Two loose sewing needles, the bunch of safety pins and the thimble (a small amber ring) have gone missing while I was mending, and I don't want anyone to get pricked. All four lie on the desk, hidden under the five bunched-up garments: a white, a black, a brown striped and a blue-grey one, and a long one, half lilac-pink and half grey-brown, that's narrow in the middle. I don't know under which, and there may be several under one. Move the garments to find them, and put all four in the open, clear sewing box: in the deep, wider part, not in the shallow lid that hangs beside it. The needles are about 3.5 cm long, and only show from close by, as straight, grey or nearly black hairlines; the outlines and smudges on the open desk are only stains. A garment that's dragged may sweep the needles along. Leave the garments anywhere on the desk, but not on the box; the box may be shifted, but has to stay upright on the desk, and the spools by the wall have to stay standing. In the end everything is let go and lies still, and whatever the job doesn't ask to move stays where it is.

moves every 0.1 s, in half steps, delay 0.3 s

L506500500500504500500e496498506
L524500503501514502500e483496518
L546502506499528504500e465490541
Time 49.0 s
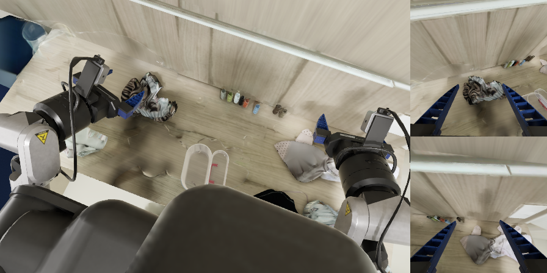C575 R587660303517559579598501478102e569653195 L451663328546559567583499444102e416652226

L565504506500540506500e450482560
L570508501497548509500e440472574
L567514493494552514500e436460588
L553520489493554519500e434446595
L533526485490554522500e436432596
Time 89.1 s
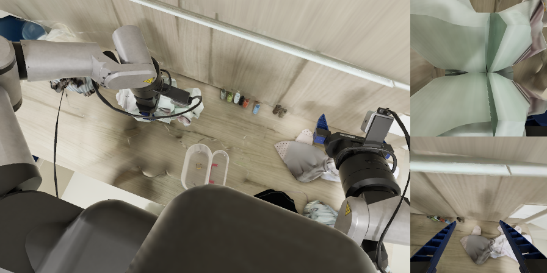C575 R587660303517559579598501478102e569653195 L464702328500600500481500402078e415599300

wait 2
L501508502
L501518502
L501522497
L501522496
L499514496
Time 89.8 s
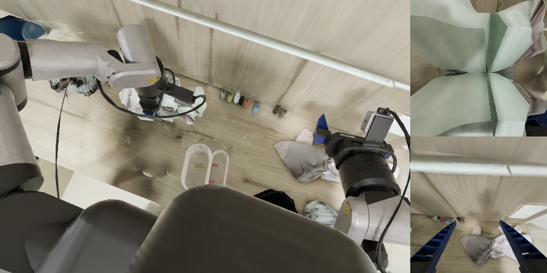C575 R587660303517559579598501478102e569653195 L466703329500600500481500402078e417600300

L499514498
L499516498
L499518498
L499516498
L499514498
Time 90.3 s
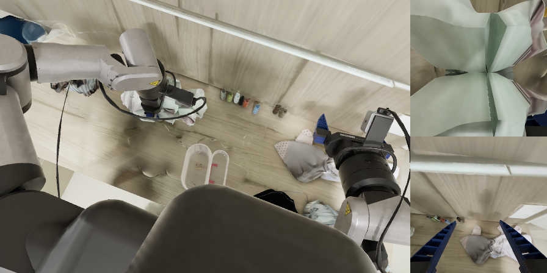C575 R587660303517559579598501478102e569653195 L466706328500600500481500402078e418602300

L499512496
L499510496
L499510498
L499512498
L499514498
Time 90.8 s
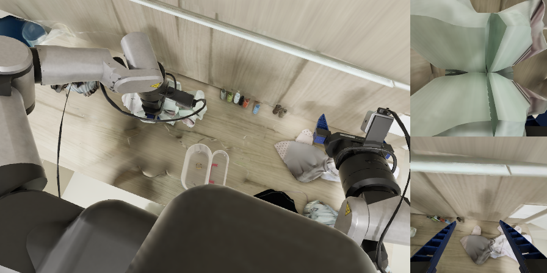C575 R587660303517559579598501478102e569653195 L466709328500600500481500402078e419603300

L499514496
L499512498500500500525
L497514497499500503525
L496516495498500501520
L499514496
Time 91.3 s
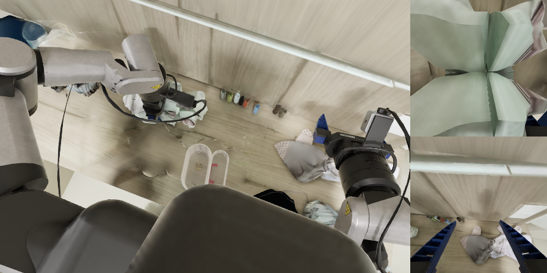C575 R587660303517559579598501478102e569653195 L467711329500600500481501402079e419604300

L497510497
L499506496
L499504496
L499504496
L499504496
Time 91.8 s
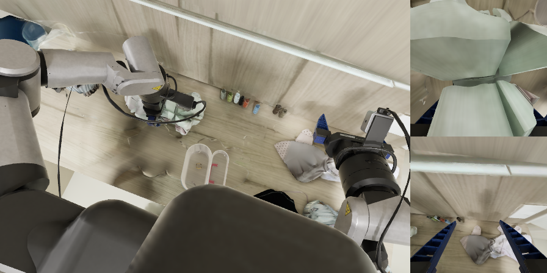C575 R587660303517559579598501478102e569653195 L466713329500600500481500402101e420606300

L499504496
hold
hold
hold
hold
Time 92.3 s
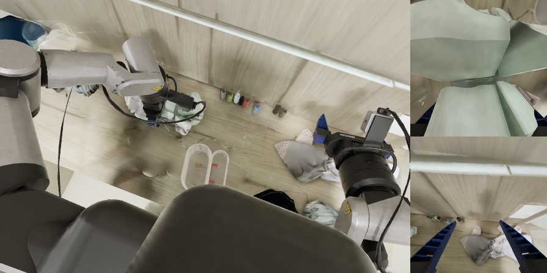C575 R587660303517559579598501478102e569653195 L466713328500600500481500402101e420606300

hold
hold
hold
hold
hold
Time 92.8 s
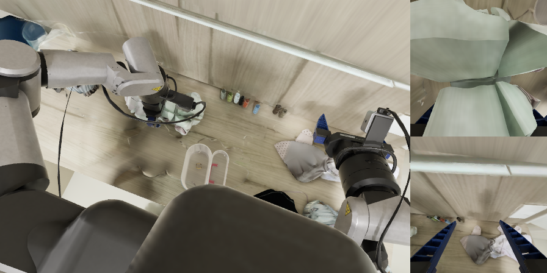C575 R587660303517559579598501478102e569653195 L466713328500600500481500402101e420606300

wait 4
L503464503e492480502
L504384507e475436502
L506320511e461402496
L505340509e465416490
L503422503e483460493
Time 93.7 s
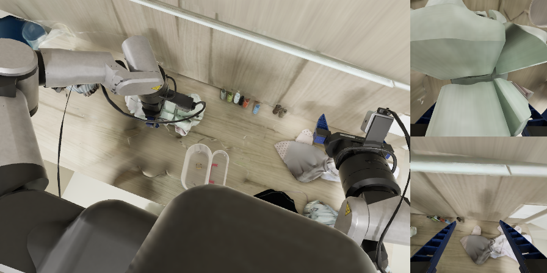C575 R587660303517559579598501478102e569653195 L465708327499600498481498402101e419603300

L502480499
hold
hold
hold
hold
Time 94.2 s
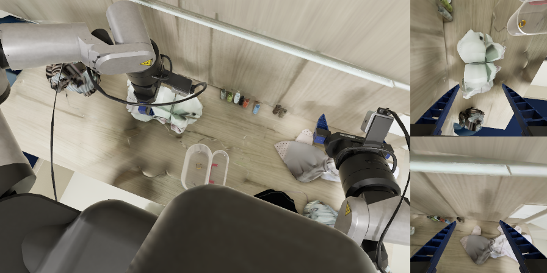C575 R587660303517559579598501478102e569653195 L466685328500600499481499402101e413590299

hold
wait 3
L489498499501496502500e492496496
L460496494500488500500e472486484
L426494484500478500500e445474465
L396494470500470500500e427464448
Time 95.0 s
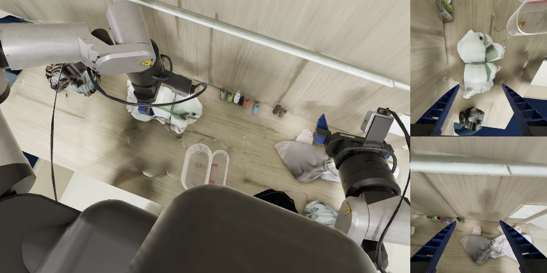C575 R587660303517559579598501478102e569653195 L466685328500600500482500402101e410589297

L387490455498466501500e422456435
L388488446498462501500e429452428
L404486445498466501500e441454429
L425488451498472501500e457462438
L455492466500482500500e474476460
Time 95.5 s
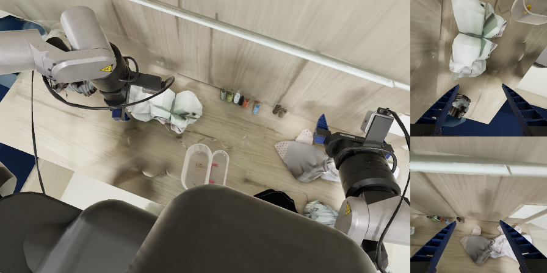C575 R587660303517559579598501478102e569653195 L442681321500600501508501400101e398581287

L482498483500494500500e490490482
L496500495
hold
hold
hold
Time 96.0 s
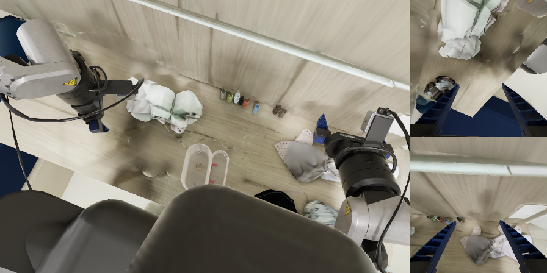C575 R587660303517559579598501478102e569653195 L432679314499600500521500402101e390575277

L496510499499496498500e501504502
L482536497497488497500e498508501
L460566492497478497500e496516501
L434594479497470497500e494522500
L411608466496464499500e492526496
L392610453497464503500e492528494
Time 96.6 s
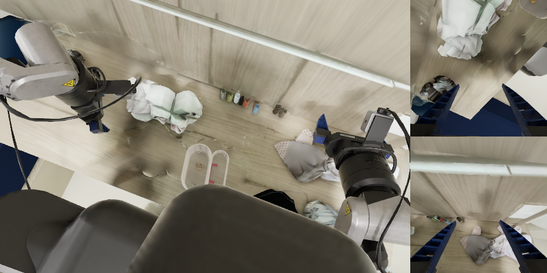C575 R587660303517559579598501478102e569653195 L430684314502600500526500404101e390576277

L387600444497468505500e491526492
L391582436497474505500e491524492
L409560445498480507500e493518492
L439536461497488505500e496512495
L476516483e497506499
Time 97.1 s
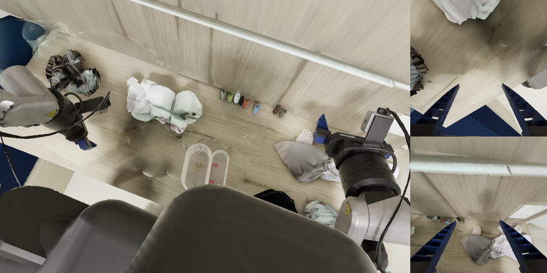C575 R587660303517559579598501478102e569653195 L408708305502600500553499415101e388582276

L494504496
hold
hold
hold
hold
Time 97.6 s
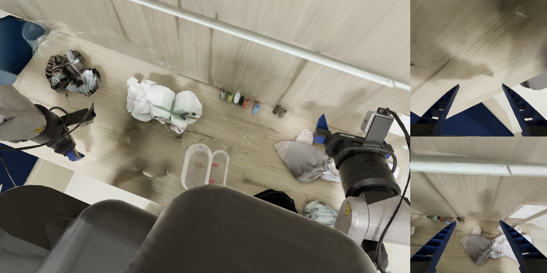C575 R587660303517559579598501478102e569653195 L397714299500600499559500419101e387584275

L500506500500500500484
L500510500500498500484
L498512501500498500474
L496512501500498500482
L496512501500498500474
L497512499500498500482
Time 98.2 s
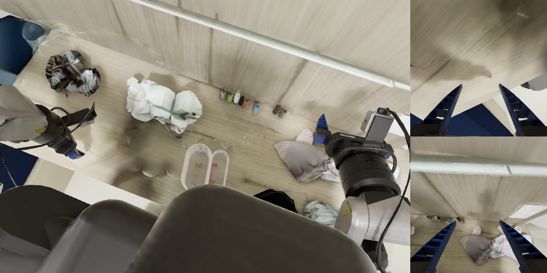C575 R587660303517559579598501478102e569653195 L398716299500600499559500419083e387585275

L497508499500498500490
L497508499501498502482
L496510501501498502483
L499508498500500500490
L497508499500500500491
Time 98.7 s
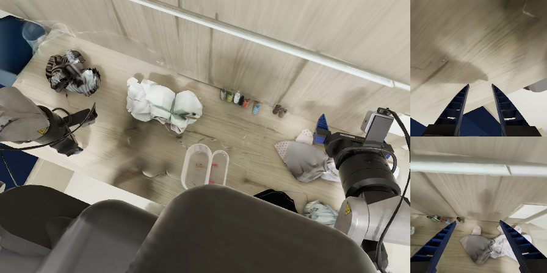C575 R587660303517559579598501478102e569653195 L398718300500600500561500420049e388587276

L497510499498500501492
L497510499
L497510499
L495510497
L495510497
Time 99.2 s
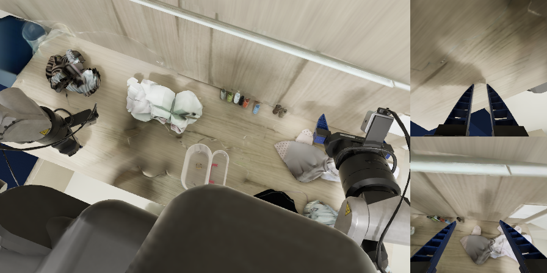C575 R587660303517559579598501478102e569653195 L398720300500600500561500421029e388589277

L497508499
L499504498
hold
hold
hold
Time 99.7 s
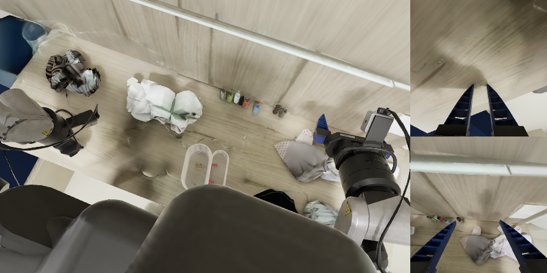C575 R587660303517559579598501478102e569653195 L397722300500600499561500421029e388590278

hold
hold
hold
L498502501
L498504501
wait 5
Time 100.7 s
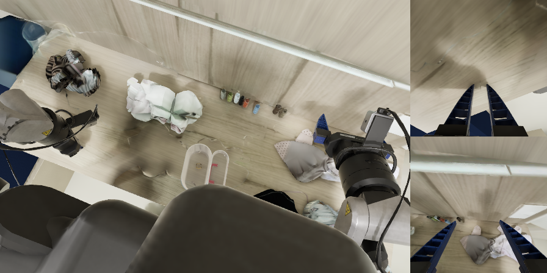C575 R587660303517559579598501478102e569653195 L397722300499600499561500421028e389591278

L502504499
L502504499
L501504497
L501504497
L502504499
L502504499
L501504497
L501504497
L501504497
L502504499
L502504499
L501504497
L501504497
L502504499
L502502499
L501500497
L501500497500500500472
L502500499500500500472
L502500499499500498485
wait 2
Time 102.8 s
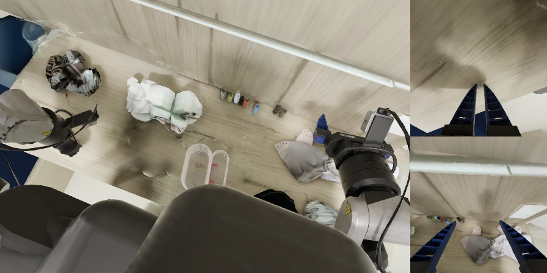C575 R587660303517559579598501478102e569653195 L397722300499600500561500421000e389591278

hold
L500488500
L500476500
L503472501
L504472505
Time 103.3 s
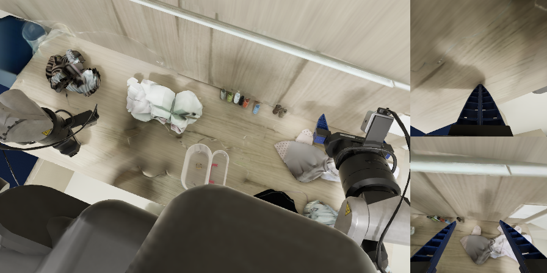C575 R587660303517559579598501478102e569653195 L397722300500600499561500421000e388590277

L503470503
L503476503
L505488503
L505496503
L503498503
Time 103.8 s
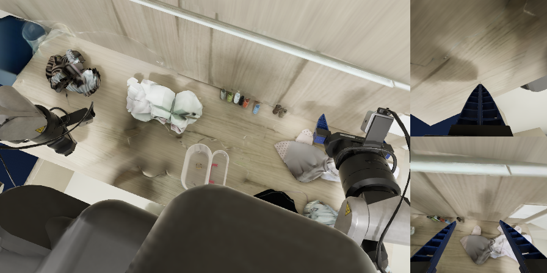C575 R587660303517559579598501478102e569653195 L397716299500600499561500421000e387585275

L503498503
L503498503
hold
hold
hold
hold
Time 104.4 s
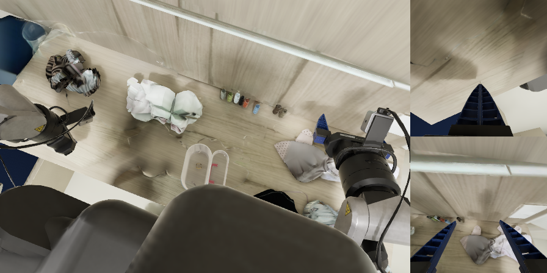C575 R587660303517559579598501478102e569653195 L397715300500600499561499421000e387584275

L514496498500502500500e500498500
L549486488495508497500e503494501
L589470482492516494500e503490503
L613454480494520494500e506486504
L619442478499526496500e506482504
L608434482504528499500e505482503
L591434488507528502500e505484503
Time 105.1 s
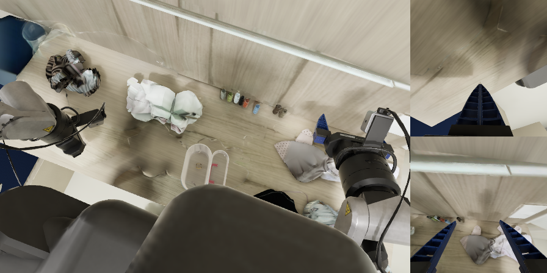C575 R587660303517559579598501478102e569653195 L409711296501600495556495417000e388583275

L565444494509522503500e503488501
L542462499508514499500e502492499
L515484501504506499500e499494498
hold
hold
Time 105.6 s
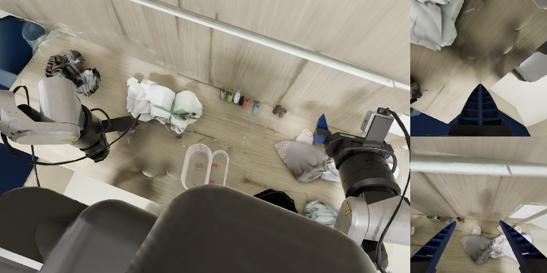C575 R587660303517559579598501478102e569653195 L432695293500600499536499407000e389579276

hold
hold
L506504498e504506505
L527508500497504499500e511518520
L561514499496510495500e522532537
L587516502496516495500e536546554
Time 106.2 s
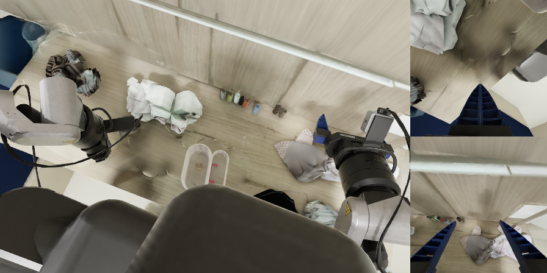C575 R587660303517559579598501478102e569653195 L432695293500600500536500407000e390580278

L606518497496520495500e553554567
L624514494496524493500e572556573
L632510487496528495500e589552574
L634504480499530498500e605548571
L631500475500532500500e617542563
